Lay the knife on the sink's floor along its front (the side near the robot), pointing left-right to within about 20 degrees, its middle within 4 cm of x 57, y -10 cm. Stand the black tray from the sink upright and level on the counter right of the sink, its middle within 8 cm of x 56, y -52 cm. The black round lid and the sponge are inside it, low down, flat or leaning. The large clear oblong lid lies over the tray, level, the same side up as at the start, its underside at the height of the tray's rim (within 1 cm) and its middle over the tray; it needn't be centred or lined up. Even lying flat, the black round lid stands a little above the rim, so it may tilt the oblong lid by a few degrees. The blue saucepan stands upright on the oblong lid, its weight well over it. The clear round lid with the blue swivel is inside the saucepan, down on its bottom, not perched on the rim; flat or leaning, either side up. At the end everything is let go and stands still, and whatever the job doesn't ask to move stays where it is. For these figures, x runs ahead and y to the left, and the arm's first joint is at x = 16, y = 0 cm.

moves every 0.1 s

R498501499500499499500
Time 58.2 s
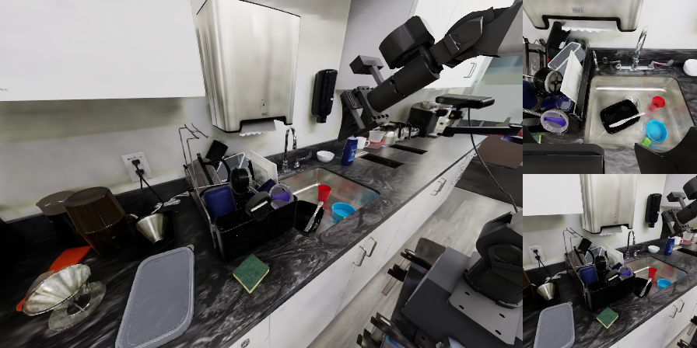C527 R563533368458564564584499555073

R496503499500498498500
R489507497500495497500
R484512495500492495500
R478519494500488491500
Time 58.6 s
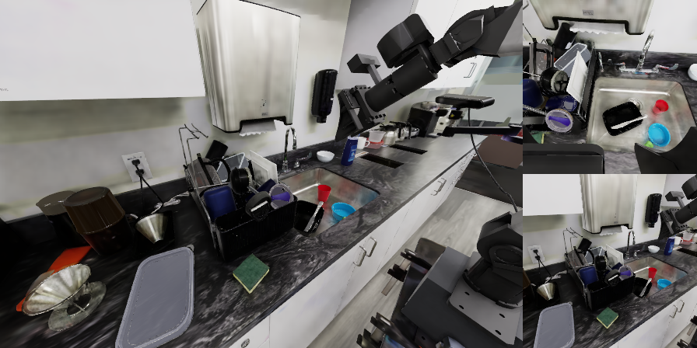C527 R559533367455563563580498560073

R474527493499486488500
R471534493499484485500
R470535493500483485500
R471535493501483484500
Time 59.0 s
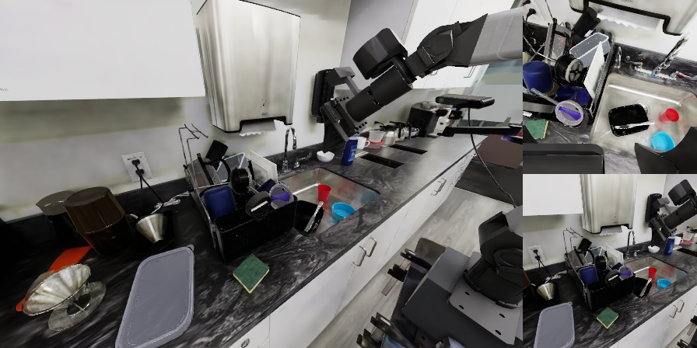C527 R548540363451568555567490573073

R472535492502483484500
R472535492502482484500
R472533493503482485500
R472533494503482485495
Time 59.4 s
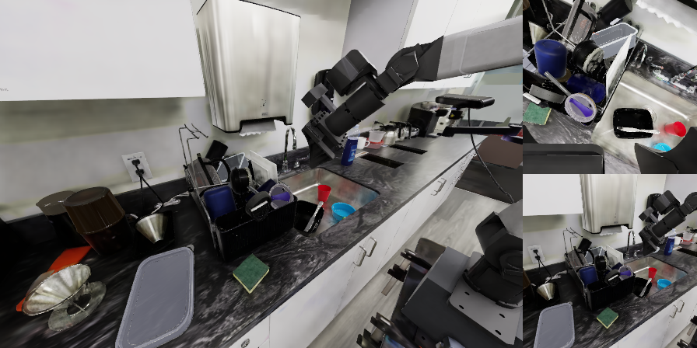C527 R538549360450573546550481585072

R474529496503483487495
R481523499503487489500
R485520501503489491486
R487519502503489492485
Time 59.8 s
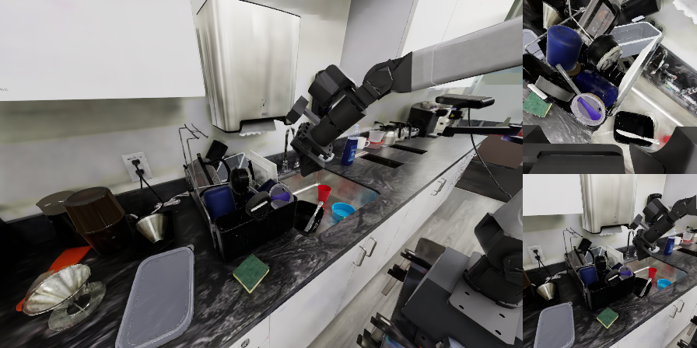C527 R532554359450576541536475590051

R488519502502490492494
R491518501501492493507
R492517501500493494478
R493515501500494495478
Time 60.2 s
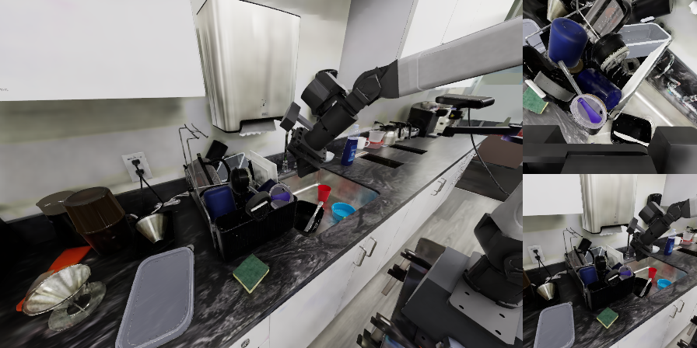C527 R529557360451577540529471591031

R493516502500493495492
R493517502500493495508
R494516501499494495500
R494515500499495496491
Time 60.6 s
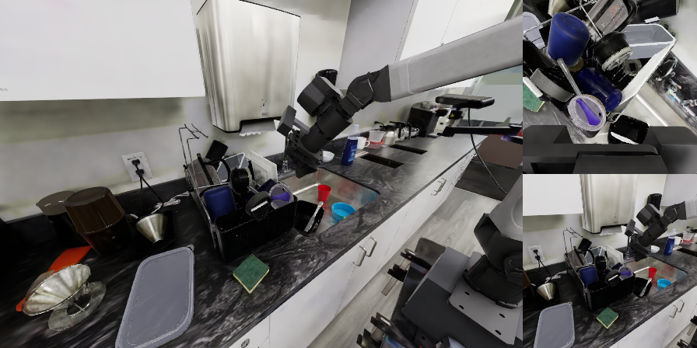C527 R528559361451578539524469592028

R494515500499495496492
R495514499498496496500
R496513498498496497500
R497512497498497497500
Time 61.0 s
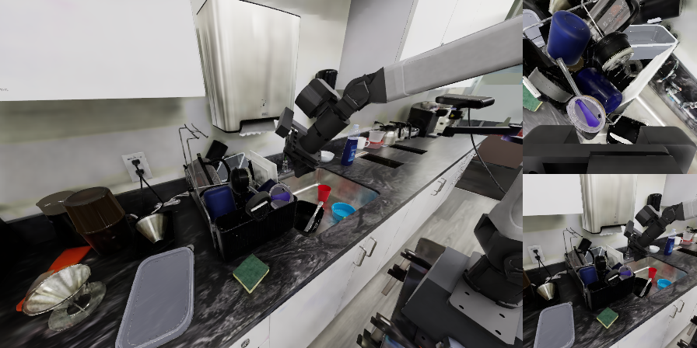C527 R528559362451578539522468592024

R498512496498497497500
R498511497498497498500
R498512497498498498500
R498511497498498498500
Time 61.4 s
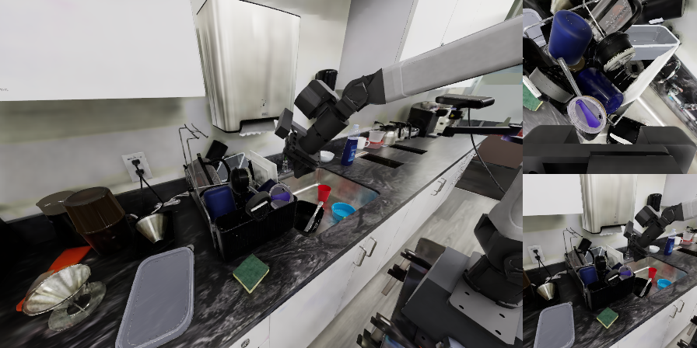C527 R527560361451579538521469593024

R499509497498499498500
R500506497
R501503498
R501502499
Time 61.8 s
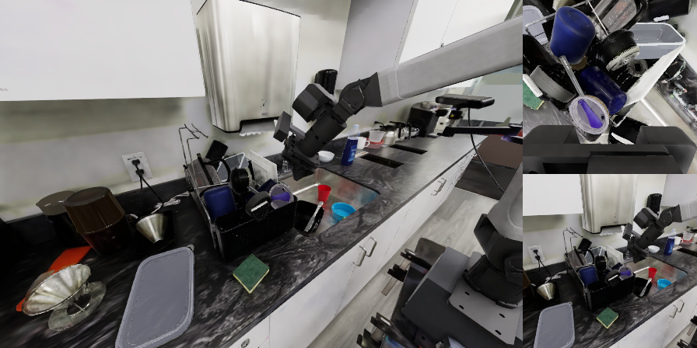C527 R527562361452580536520469593024

R502502499
R502502499
R501501499
R502502499
R501501499
R501501499
R501501499
R501501499
R502501500
R501501500
hold
R499503501
R498506502
R493513505501502500500
R489518508
R489522508501503500500
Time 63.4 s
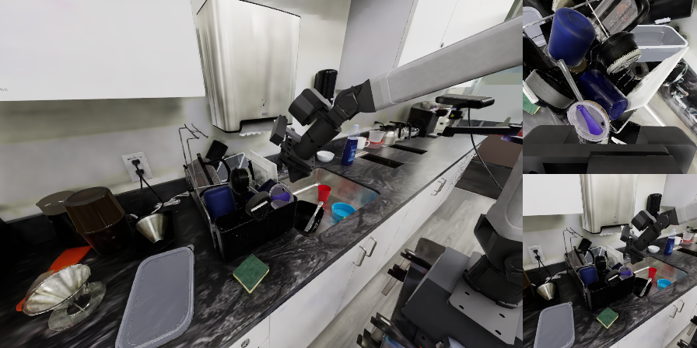C527 R524565362451579537520469593024

R492522507500504499500
R494517507501505500500
R497511506501504500500
R498509506501504500500
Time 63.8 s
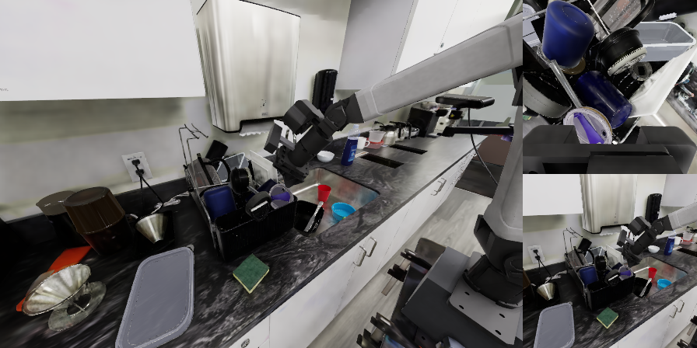C527 R521570363451579537521469593024

R498509506501504500500
R497510506501503499500
R498510505501503499500
R497508506501503500500
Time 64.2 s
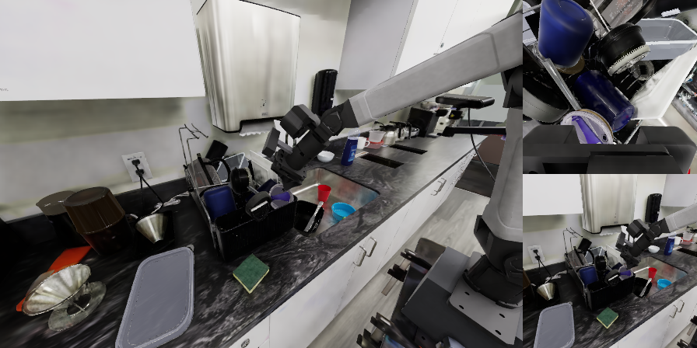C527 R520573364452579537521469593024

R496506506501503500500
R498505505501503500500
R499502505501503500500
R498499505502503501500
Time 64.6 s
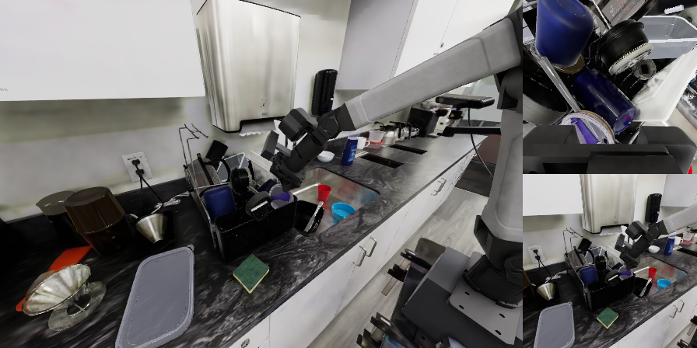C527 R520574364452580537521469593024

R498498505502503501500
R499498505502503501476
R499499505501502500476
R499499504501502500490
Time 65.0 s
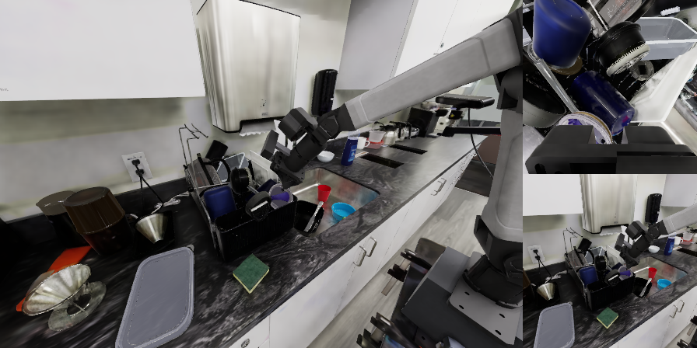C527 R519574365452579539522469592005

R500500502501501500495
R499499502501501500495
R499499502501501500495
R499499502
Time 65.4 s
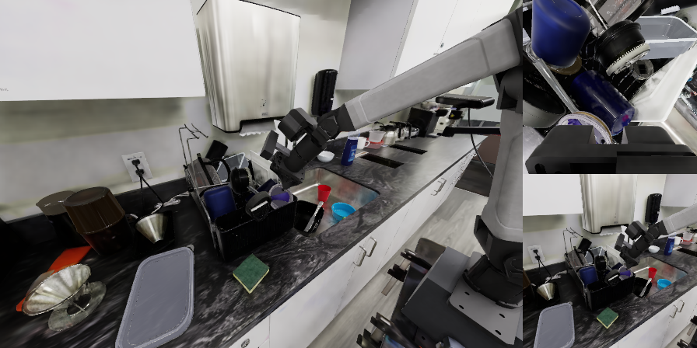C527 R519574365453579539523468592005

R499499502
R499499502
R499499502
R499499502
R499499502
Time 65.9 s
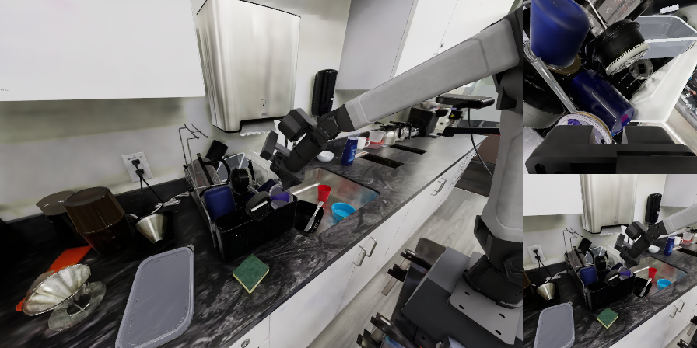C527 R520574365453579540523468592005

R499499502
R499498501
R499498501
R499498501
R499498501
R499498500
R499498500
R499498500
R499498500
R499498500
R499498500
R498498500
R499498500
R499498500
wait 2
R500497499
R500493500
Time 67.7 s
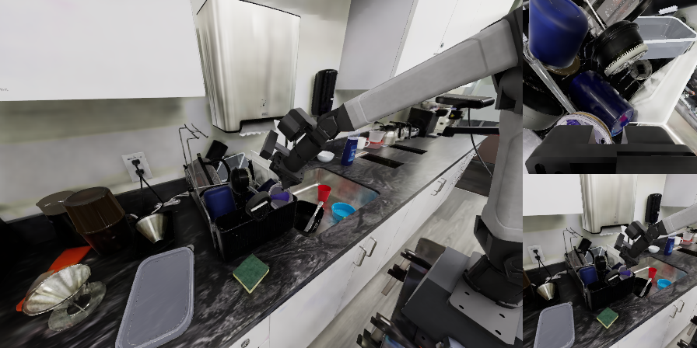C527 R519574366453579540524467592005

R499484501
R500477501
R501472501
R501467501
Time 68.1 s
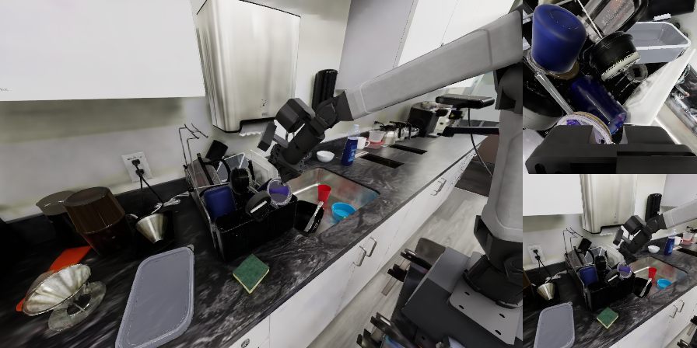C527 R518568366454579540523468592005

R505469502500501501495
R508471503
R524481507499505501495
R538485512499509502495
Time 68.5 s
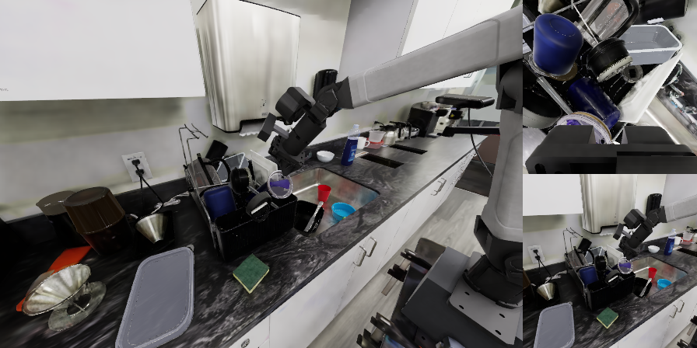C527 R520562368455580540525468591005

R547487516499511502495
R542492508498509501495
R541501505496509500495
R544509503495509499495
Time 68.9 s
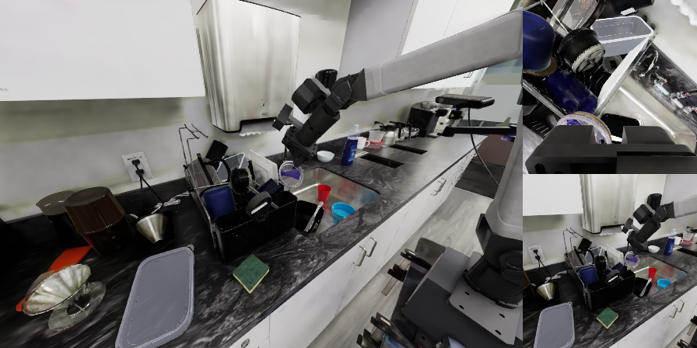C527 R530559375458578545535468588005

R549512505494511499495
R550513507495512500495
R547513507496512501495
R544515506496511501495
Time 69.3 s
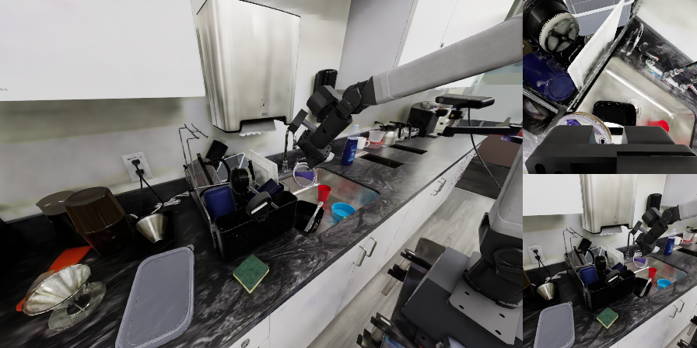C527 R544563381464580548545470584005

R543518506496511501495
R542520507496512501495
R541521506495512501495
R541522506495512501495
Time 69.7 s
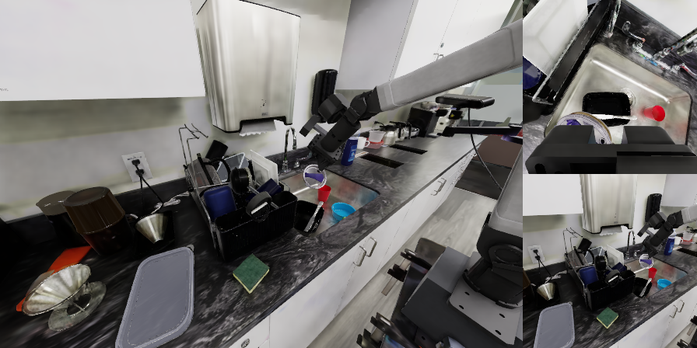C527 R556568387470581551556472578005

R540526506495511501495
R539531504494511501495
R539535503493511500495
R539539503491511500495
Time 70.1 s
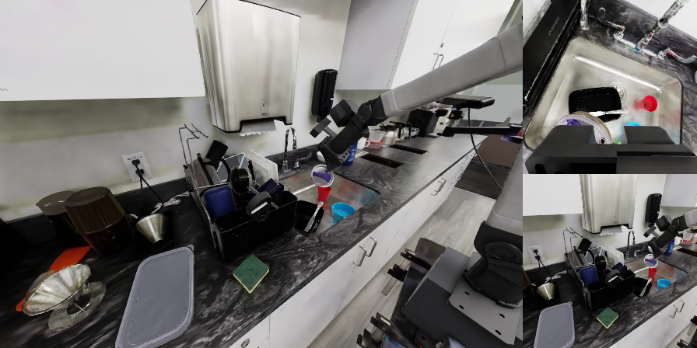C527 R567573393474580555565473571005

R539541501491511500495
R539541501491512500495
R539540501491512501495
R538539501492511501495
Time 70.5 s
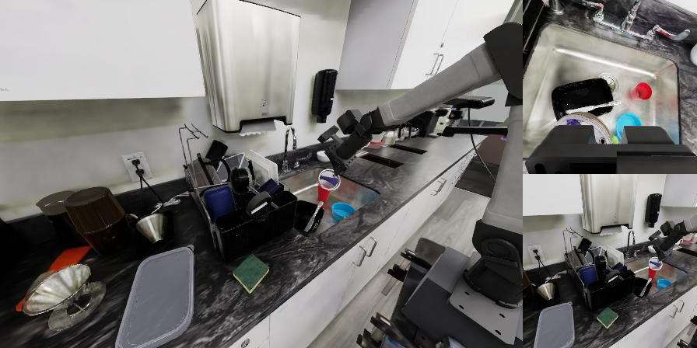C527 R578581400480581555574475563005

R538539500492511501495
R537539499491511501495
R536538499491511501495
R536536501492512502495
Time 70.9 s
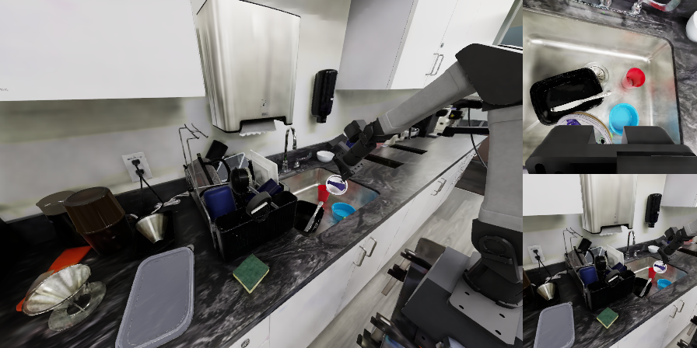C527 R589591403486584553581478555005

R535532506494512502495
R533528509495512503495
R532526511496512503495
R533524512497512503495
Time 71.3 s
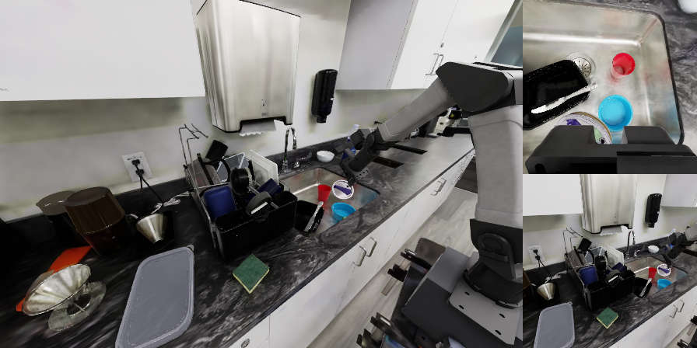C527 R600600408492585552587481545005

R532524512497512503495
R531528512497512503495
R529531512496513503495
R528532510496513503495
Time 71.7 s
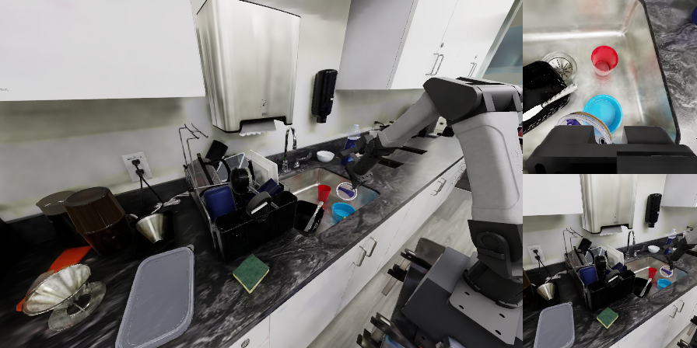C527 R610608414497586551592483535005

R522533508496513503495
R517532507497512503495
R513530505497511502495
R511526502497510502495
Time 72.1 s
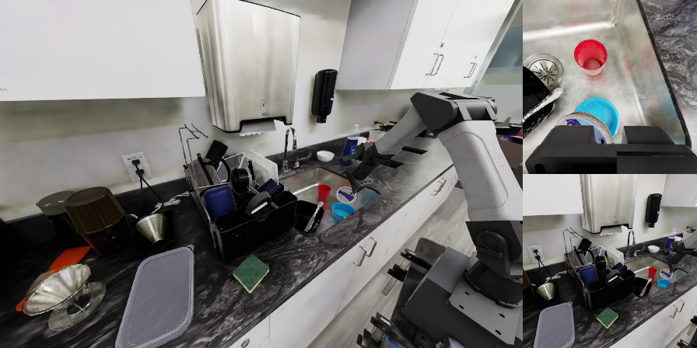C527 R613618419499587550595486527005

R512522500497509501495
R512518500497509501495
R511512499498507500495
R510511497498507500495
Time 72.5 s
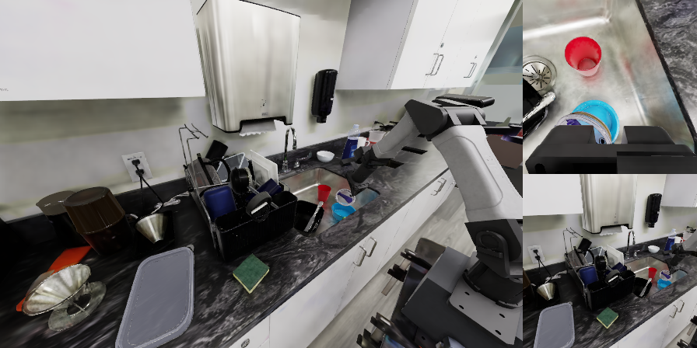C527 R615622421500587549597487523005

R509512496498506500495
R509513497498506500495
R510514495497506500495
R510514495497506499495
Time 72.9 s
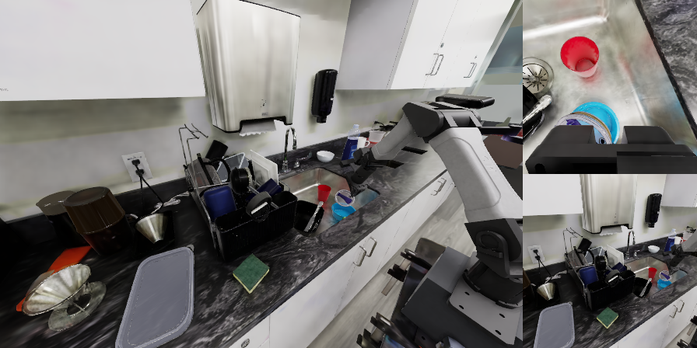C527 R615624422500587549597488520005

R510512495497506499495
R509510495497505499495
R509507494498505499495
R508506493498504499495
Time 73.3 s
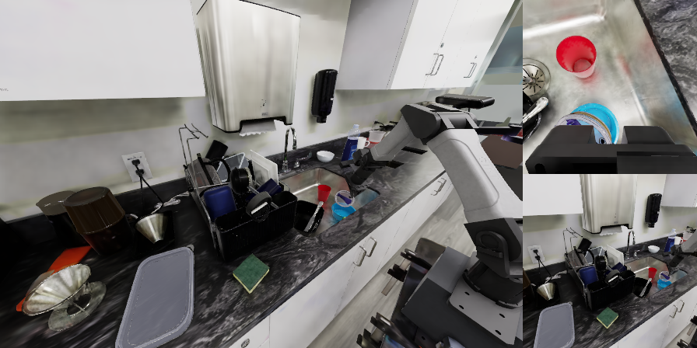C527 R615625422501587549597488519005

R508506492497504499495
R508506491497504500495
R507506492497503500495
R505506492497502500495
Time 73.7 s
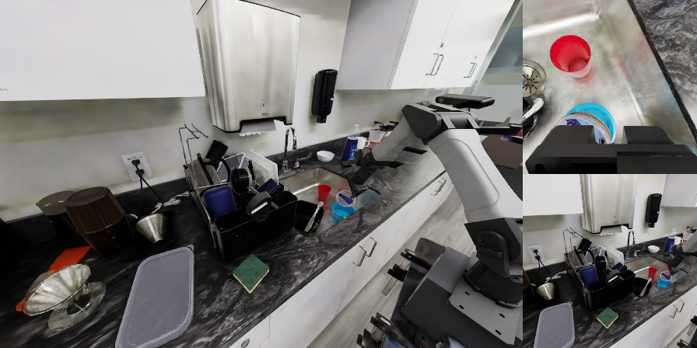C527 R617626422503587549598488516005

R501506493
R499504495
R499502497
R498501497
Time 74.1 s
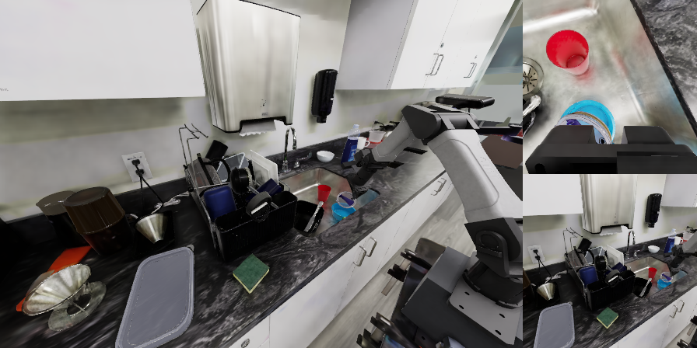C527 R618626421504588547598488516005

R499501498
R499501498
R499501498
R499501498
R499501498
R499501498
R499501499
hold
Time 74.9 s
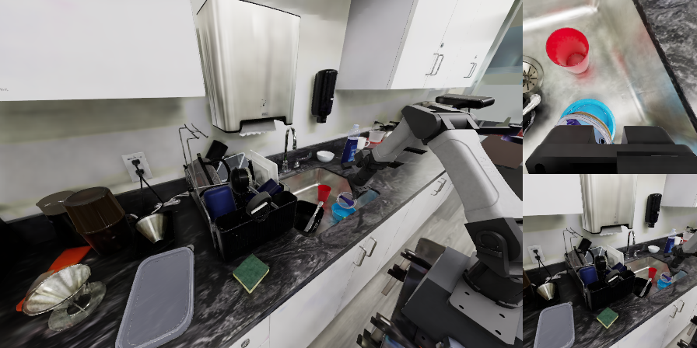C527 R618627420504588547598488516005

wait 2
R499502500
R499506501
R499516501
R500524501
R500525502
R500519503
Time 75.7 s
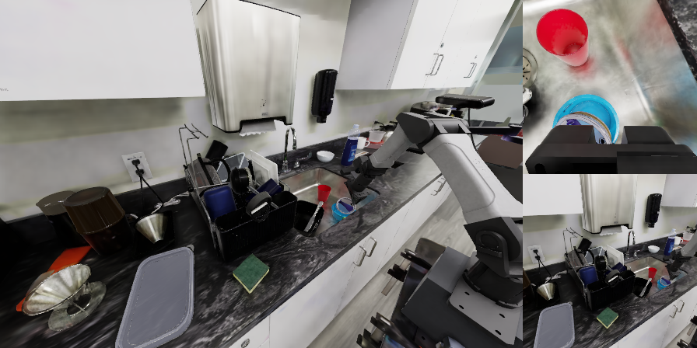C527 R618635418503589545598488516005

R500512508
R500506511504500500495
R500504512504500500495
R500504511503500500495
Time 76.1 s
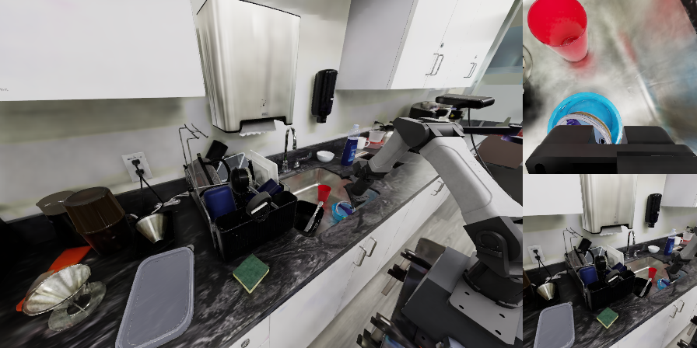C527 R618639418503589545598488516005

R500504511503500500495
R500501512503500500495
R500500513504500500495
R501500514504500500495
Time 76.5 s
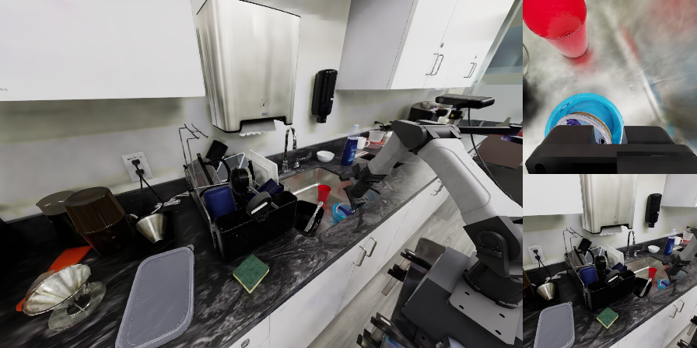C527 R618642417503590544598488516005

R500499514504500500495
R500497513504500500495
R500495514504500500495
R500494514504500500495
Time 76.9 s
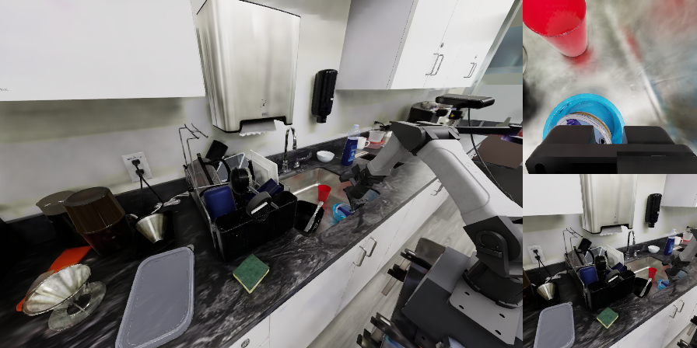C527 R618643417503590544598488516005

R500494514504500500514
R500494514504500500510
R500494512504500500509
R500497507
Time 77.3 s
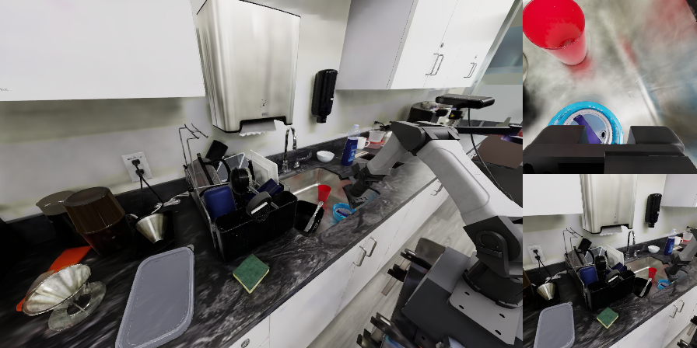C527 R618642420504588547598488516013

hold
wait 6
R500497500499501500500
R500494500499502501500
R500487499498505502500
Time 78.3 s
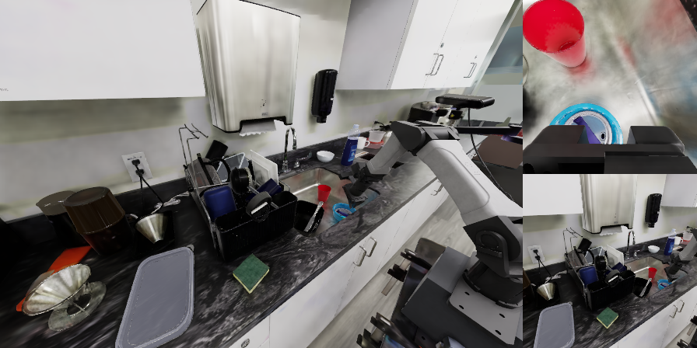C527 R618641420503588546598488515013

R499479498497507504500
R497468501497510505500
R495456508499513506500
R483450514501517506500
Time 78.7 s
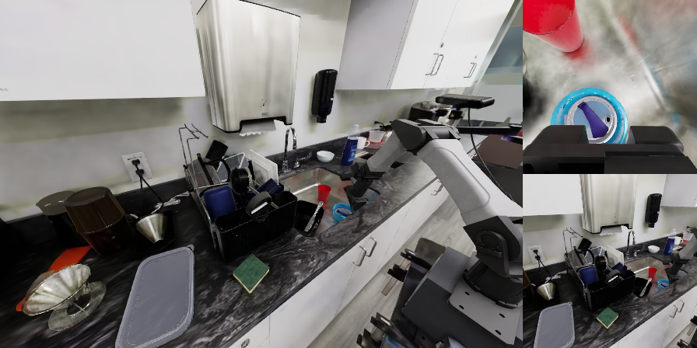C527 R616640414503594534600494506013

R471447519503519506500
R471453518504518505500
R462462513503517504500
R459469508501518503500
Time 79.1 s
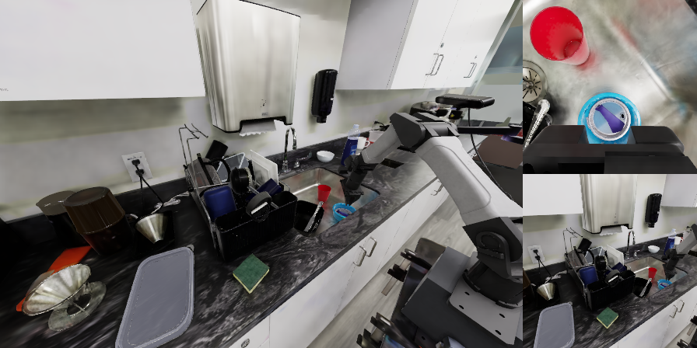C527 R607633416504595530599499489013

R460471507500519503500
R458476508501521503506
R458482508501522502506
R459489504499521501500
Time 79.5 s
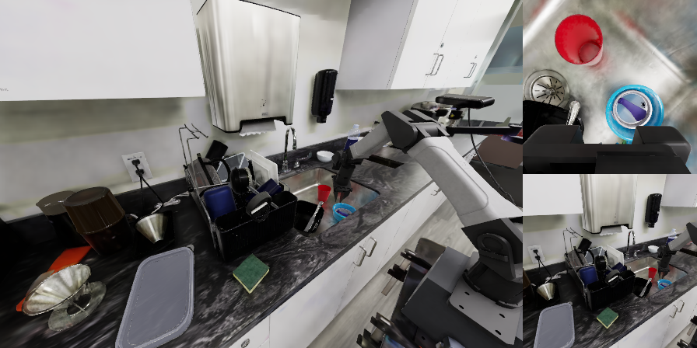C527 R593627417507596527596501472019

R459500501498521501508
R460511496497521500508
R465516493496520500500
R477513494498516499500
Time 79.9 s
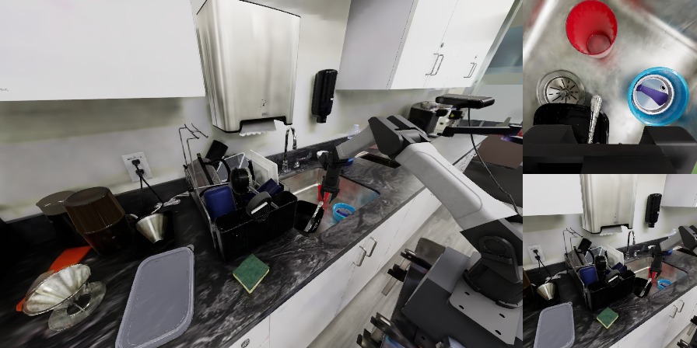C527 R580630416510597522590501456027

R481508498499514499504
R483505499500512498500
R483505501500511498500
R484506497499509498500
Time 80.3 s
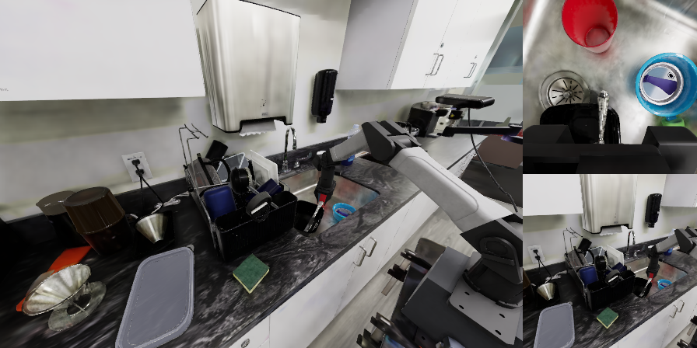C527 R574632417513597520584500446030

R486506496499507498500
R491504497499505498500
R493503498500505498500
R493503498500504498500
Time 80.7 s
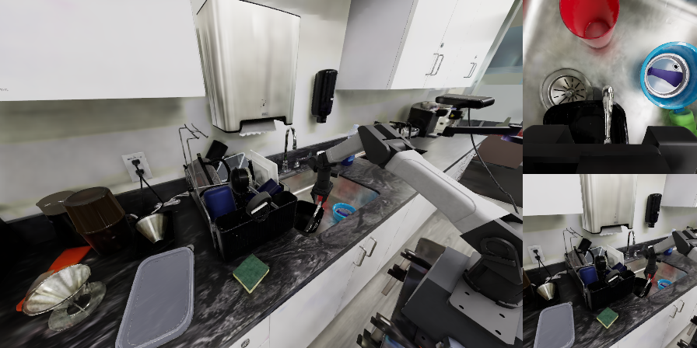C527 R571633416514597519581500441030

R492503497499504498500
R493503496499503498500
R494503496499503498500
R496503496499502498500
